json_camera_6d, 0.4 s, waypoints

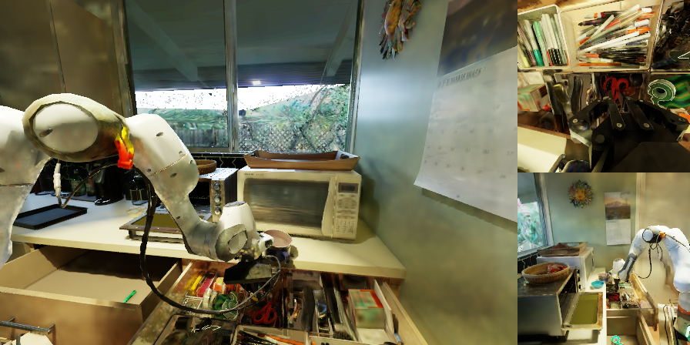R 14 422 659, 25 95 19, -95 21 24, 20. Camera 689, 0 -98 -19
{"arm": {"position": [0.014, 0.422, 0.659], "rotation": [-0.185, 0.236, -0.954, -0.949, 0.208, 0.235], "gripper": 0.020}}

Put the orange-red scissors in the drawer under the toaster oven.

{"arm": {"position": [0.046, 0.450, 0.671], "rotation": [-0.165, 0.283, -0.945, -0.949, 0.214, 0.230], "gripper": 0.020}}
